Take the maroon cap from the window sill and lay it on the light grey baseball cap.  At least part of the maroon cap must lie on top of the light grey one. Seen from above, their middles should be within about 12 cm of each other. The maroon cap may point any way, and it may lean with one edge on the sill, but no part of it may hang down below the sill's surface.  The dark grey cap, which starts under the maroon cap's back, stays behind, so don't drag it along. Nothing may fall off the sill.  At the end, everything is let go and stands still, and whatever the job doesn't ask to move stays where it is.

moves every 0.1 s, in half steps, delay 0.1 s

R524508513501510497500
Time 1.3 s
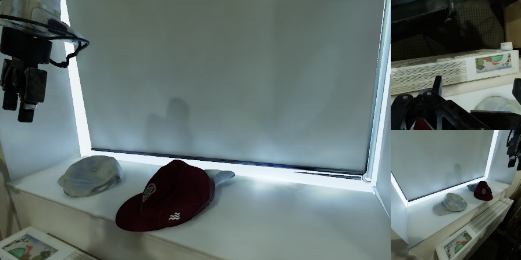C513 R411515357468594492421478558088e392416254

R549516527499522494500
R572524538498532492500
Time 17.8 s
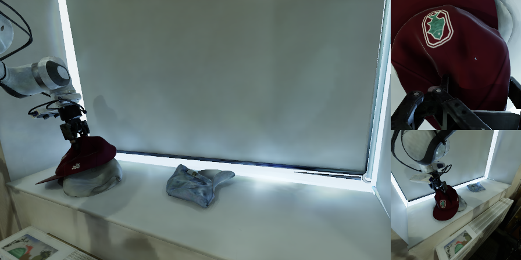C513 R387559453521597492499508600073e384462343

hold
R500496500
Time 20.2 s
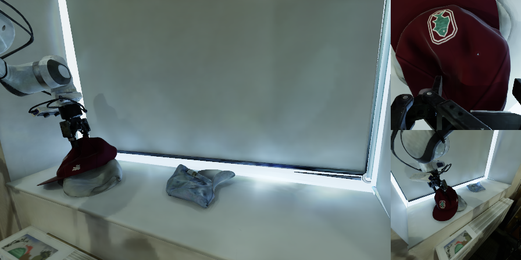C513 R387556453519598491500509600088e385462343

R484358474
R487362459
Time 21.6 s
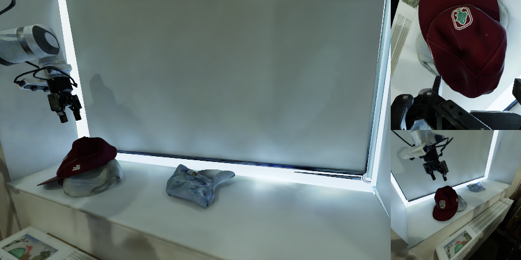C513 R385533448519598492499509600088e384449336

hold
hold
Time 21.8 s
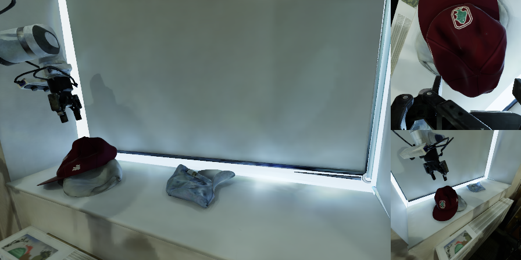C513 R385533448519598492499508600088e384449336

hold
hold
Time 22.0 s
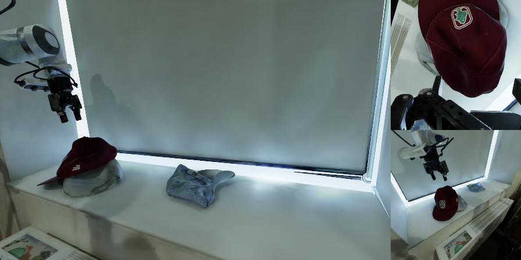C513 R385533448519598492499509600088e384449336

hold
hold
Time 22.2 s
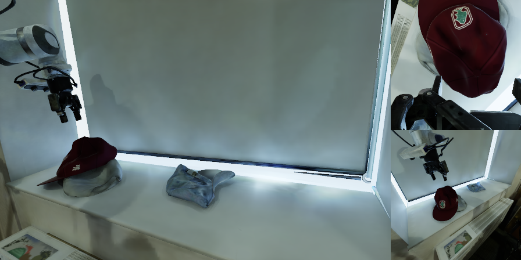C513 R385533448519598492499508600088e384449336

hold
hold
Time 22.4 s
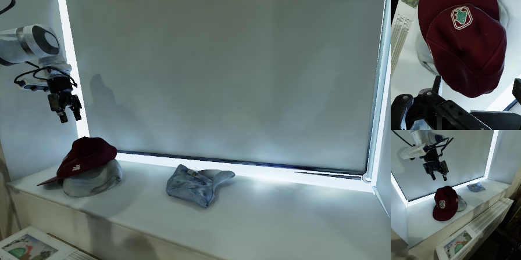C513 R385533448519598492499508600088e384449336

hold
hold
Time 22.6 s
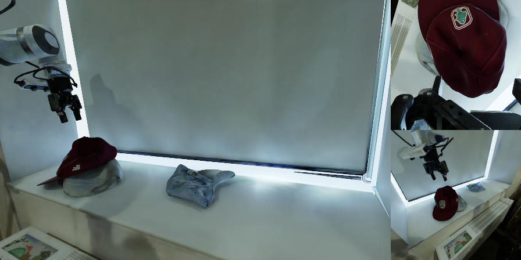C513 R385533448519598492499508600088e384449336

hold
hold
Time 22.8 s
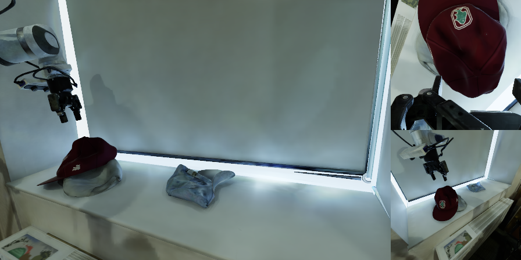C513 R385533448519598492499508600088e384449336

hold
hold
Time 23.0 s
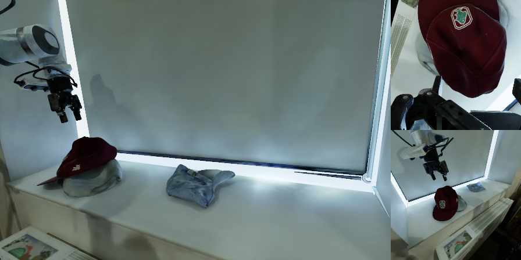C513 R385533448519598492499508600088e384449336

done
